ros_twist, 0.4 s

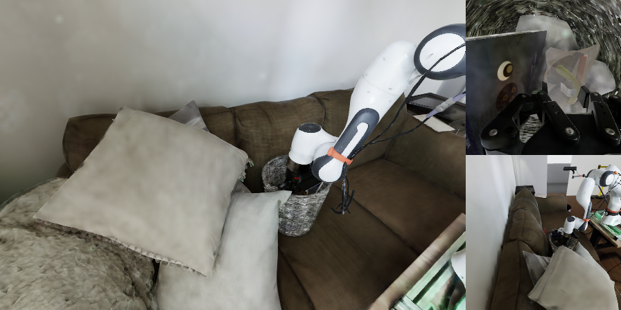R 549 119 310, 6 -3 -100, -4 100 -3, 47. Camera 87 728 1009, 68 -46 -58, -52 -85 6

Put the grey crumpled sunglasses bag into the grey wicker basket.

twist: {linear: {x: -0.002, y: -0.001, z: -0.001}, angular: {x: 0.00, y: 0.00, z: 0.00}}
gripper: {position: 0.007}
